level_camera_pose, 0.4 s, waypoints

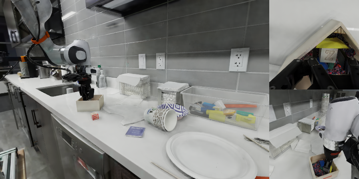R -291 251 766, -1 100 -1, -76 0 65, 43. Camera 294, -1 23 97, 100 4 0
R427563442499600499424500565043

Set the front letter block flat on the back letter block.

R428564443500600500425500566043
